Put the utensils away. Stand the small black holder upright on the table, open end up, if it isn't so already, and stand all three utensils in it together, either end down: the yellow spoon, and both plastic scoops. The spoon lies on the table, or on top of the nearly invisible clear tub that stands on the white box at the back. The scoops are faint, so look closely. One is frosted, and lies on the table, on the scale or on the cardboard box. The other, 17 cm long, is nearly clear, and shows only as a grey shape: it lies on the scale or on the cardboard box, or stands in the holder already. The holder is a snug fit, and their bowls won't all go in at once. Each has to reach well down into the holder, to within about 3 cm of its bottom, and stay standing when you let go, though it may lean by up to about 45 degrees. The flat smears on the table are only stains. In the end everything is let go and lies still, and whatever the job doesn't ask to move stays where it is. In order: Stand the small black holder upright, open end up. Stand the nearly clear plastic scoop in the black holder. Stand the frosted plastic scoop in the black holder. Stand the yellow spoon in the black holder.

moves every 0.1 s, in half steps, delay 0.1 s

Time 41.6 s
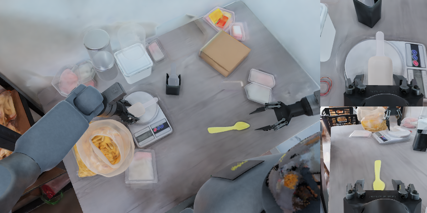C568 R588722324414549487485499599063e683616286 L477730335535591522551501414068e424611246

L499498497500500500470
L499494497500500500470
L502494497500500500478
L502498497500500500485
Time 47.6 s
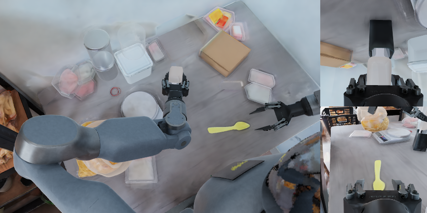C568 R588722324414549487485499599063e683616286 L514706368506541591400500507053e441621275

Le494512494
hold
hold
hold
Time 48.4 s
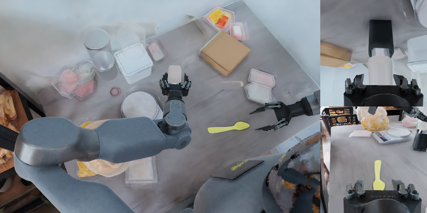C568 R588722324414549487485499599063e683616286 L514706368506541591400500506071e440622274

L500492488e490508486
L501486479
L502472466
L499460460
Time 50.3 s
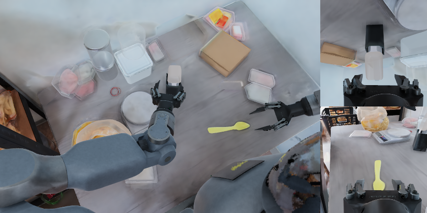C568 R588722324414549487485499599063e683616286 L507696352517544588402501518074e427613252

Re503514483 L427484448496524502500
R491514504 L428486449496526502500
R483530501 L426486452497524501500
R479544496498498499486 L423484457500522500500
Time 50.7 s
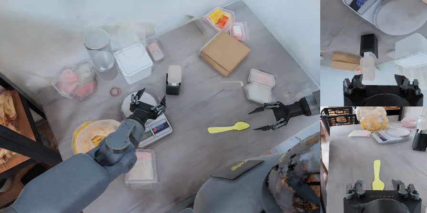C568 R587724324414549488485499599063e683618287 L494693341534547582407501538074e421606222

R477548500499498497486 L423486457502522501500
R481540500499498497489 L425488458502522501500
R488528500 L425490461503520499500
R497516501 L441492473503512499500
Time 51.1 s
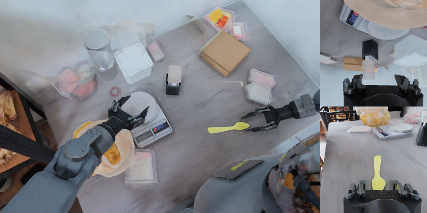C568 R582732324414549487484500599050e679619299 L482690331549546574416501555074e422607201

R502506501 L456494484502506501500
R503502502 L481496493
R503502502 L488500500
R503502502
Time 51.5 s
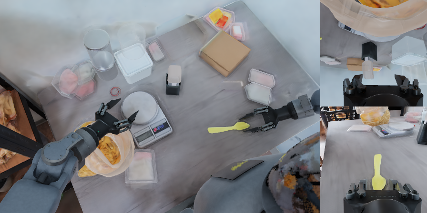C568 R582733324414549486484500599050e678619301 L475689328552545572419500559074e423609194

hold
hold
hold
R500504500
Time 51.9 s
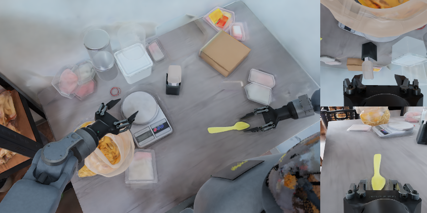C568 R582733324414549486484500599050e678619301 L475689328552545572419500559074e423609194

R498508499
R496508500
R497508498
R497508498
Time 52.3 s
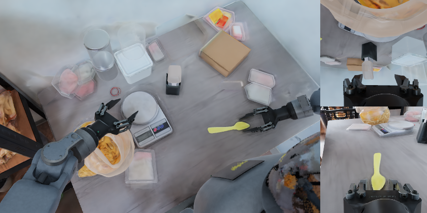C568 R581734324414550487484500599050e678620303 L475689328552545572419500559074e423609194

R498510496
R497510498
R498510496
R500500500
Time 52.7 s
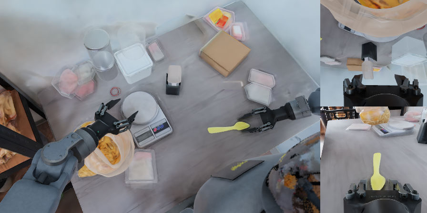C568 R580735324414549487484499599050e676620306 L475689328552545572419500559074e423609194

R500500500500500500500
hold
hold
R501502498500500500469
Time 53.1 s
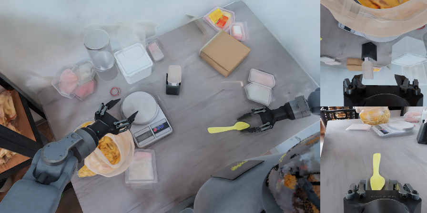C568 R580735324414549487484499599050e676620306 L475689328552545572419500559074e423609194

R501502498500500500469
R501502498500500500478
R500502500500500500487
R500502500500500500487
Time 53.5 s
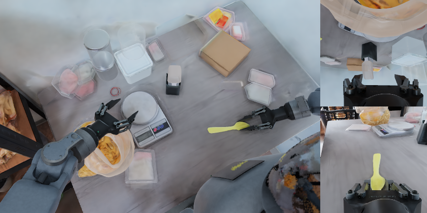C568 R580735324414548487484499599033e676620306 L475689328552545572419500559074e423609194

R503502499498500499487
hold
hold
R500488500
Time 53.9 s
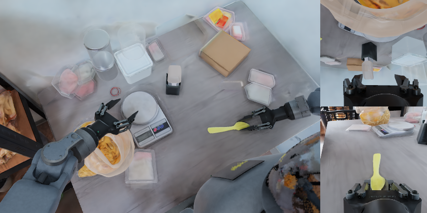C568 R580735324413548486484499599033e676620306 L475689328552545572419500559074e423609194

R500474500
R488450504503496499490
R471430508506490501490
R442416518510474499490
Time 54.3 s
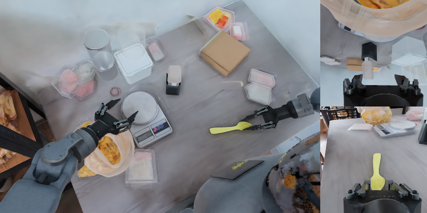C568 R581730324416551484482500598033e679620299 L475689328552545572419500559074e423609194

R422416520513462494490
R399408530522452490490
R397412526526446485490
R393412528533442481490
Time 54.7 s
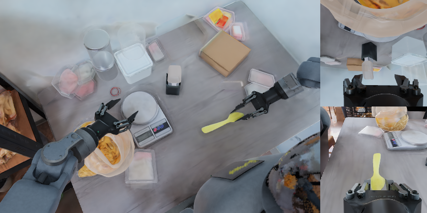C568 R566716328428561468455494589033e677620304 L475689328552545572419500559074e423609194

R398416528538442476490
R401420531544446475490
R406426534547448473490e394472615
R413432534552452473490e382468603
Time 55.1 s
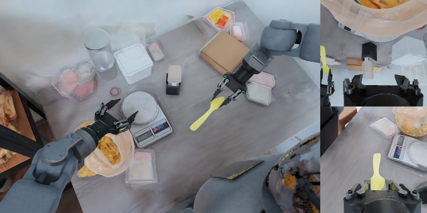C568 R547702335456583465423485562033e660615328 L475689328552545572419500559074e423609194

R415438532554454474490
R423446533557460472490
R423446537562462472490
R430454534562466475490
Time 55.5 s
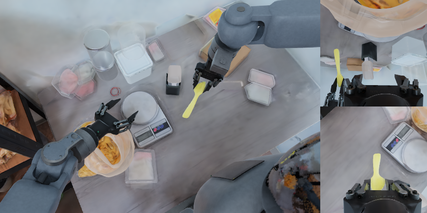C568 R531691343483598494406485530033e633604345 L475689328552545572419500559074e423609194

R431458535566468477490
R440466529562472480490
R444472522558476479490e353402472
R464482513542484486490e387414463
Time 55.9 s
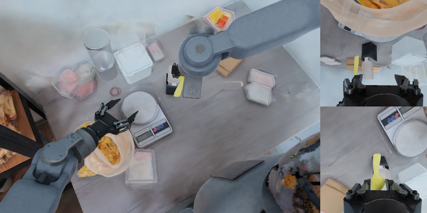C568 R517685350495593538400493505033e604589349 L475689328552545572419500559074e423609194

R475484513529490492490
R495492509513496494490
Re487484490
Re500488493
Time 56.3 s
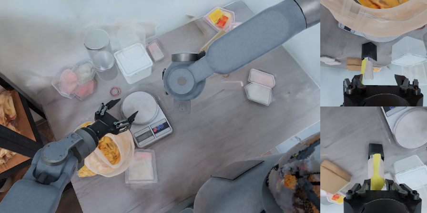C568 R513683353498585553400499498033e589578344 L475689328552545572419500559074e423609194

hold
hold
hold
hold
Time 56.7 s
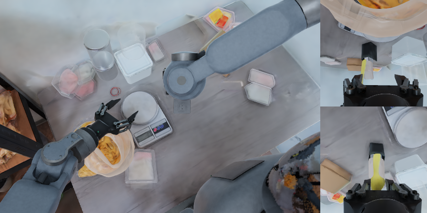C568 R513683353498585553400499498033e588577343 L475689328552545572419500559074e423609194

hold
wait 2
R500504504
R500508512
R501512517
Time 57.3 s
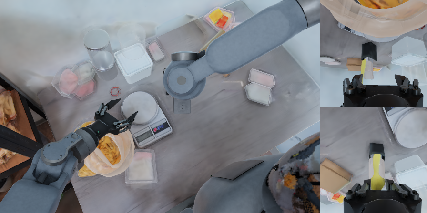C568 R513683353498585553400499497033e588577343 L475689328552545572419500559074e423609194

R502514520e499484490
R502512520e496480488
R502506523
R503510518
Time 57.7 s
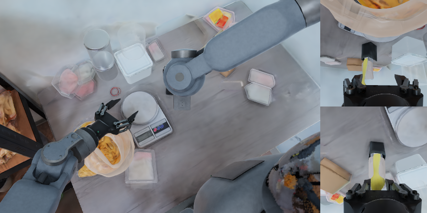C568 R513685356498585553400499497033e588575342 L475689328552545572419500559074e423609194

R501512517
R503516511
R501520506e493502500
R501522503e491502499
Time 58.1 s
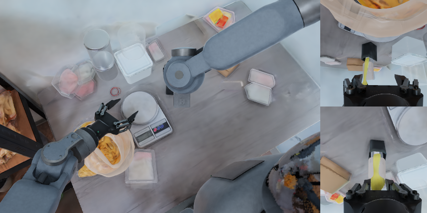C568 R513688358498585553400499497033e588576343 L475689328552545572419500559074e423609194

R501520503
R501520503
R501522503
R501522503
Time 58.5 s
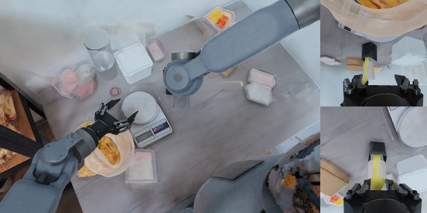C568 R513691358498585553400499497033e586577343 L475689328552545572419500559074e423609194

R502522501
R502522501
R500522500
R499522502
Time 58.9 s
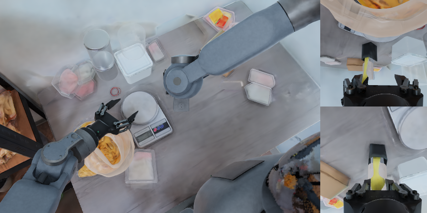C568 R513695358498585553400499497033e584579344 L475689328552545572419500559074e423609194

R501522503e500524512
R501522503e502526513
R503522499
R500520500
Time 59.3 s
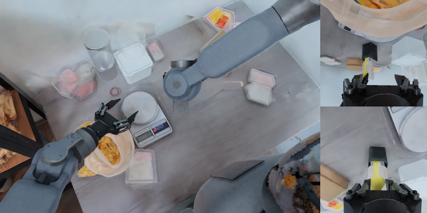C568 R513699358498585553400499497033e583583346 L475689328552545572419500559074e423609194

R501522503
R501522503
R501522503
R499520502e504528512
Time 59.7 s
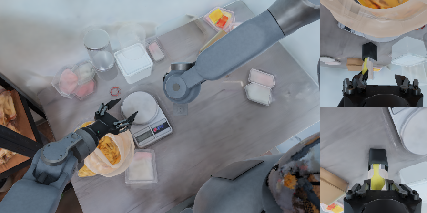C568 R513703358498585553400499497033e582586347 L475689328552545572419500559074e423609194

R502520501e506530513
R503512499
R502508501
R502508501
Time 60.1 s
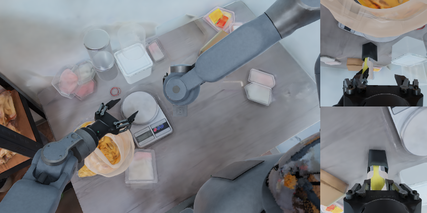C568 R513705359498585553400499497033e582589348 L475689328552545572419500559074e423609194

R502508501
R503508499
R503506499
R503506499
R503508499
R501506498499500502534
R501506498499500502534
R503504499500500500527
R500500500500500500509
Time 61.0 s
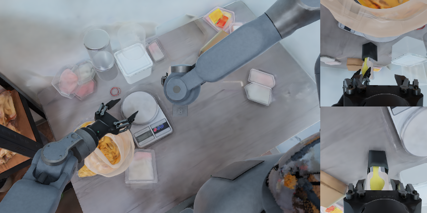C568 R513705359497585553400499497061e583589348 L475689328552545572419500559074e423609194

R500484493
R500470486
R497442475
R499424464
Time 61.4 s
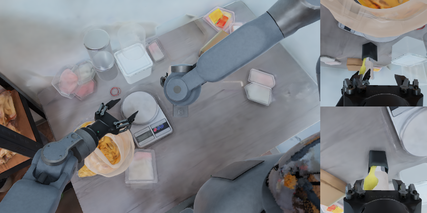C568 R514702356498585553400499498066e583587347 L475689328552545572419500559074e423609194

R496404457
R497394451
R496402457
R495414462
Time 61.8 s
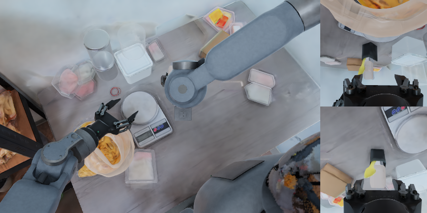C568 R514683348498585553400499498066e587577343 L475689328552545572419500559074e423609194

R498452480e505456470
R496482495e498470480
R501498503
hold
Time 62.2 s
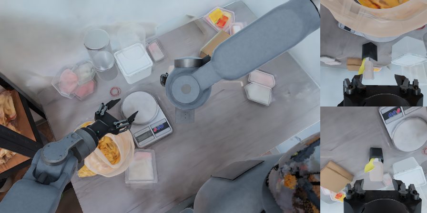C568 R513675344498585553400499498066e588570339 L475689328552545572419500559074e423609194

hold
hold
hold
hold
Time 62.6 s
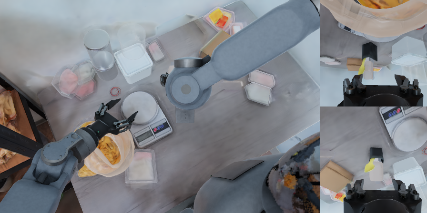C568 R513675344497585553400499498066e588570338 L475689328552545572419500559074e423609194

hold
hold
hold
hold
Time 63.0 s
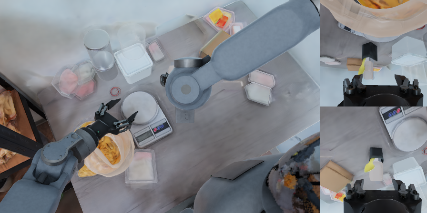C568 R513675344497585553400499497066e588570338 L475689328552545572419500559074e423609194

hold
hold
hold
hold
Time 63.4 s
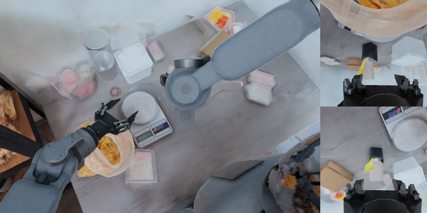C568 R513675344497585553400499497066e588570338 L475689328552545572419500559074e423609194

done
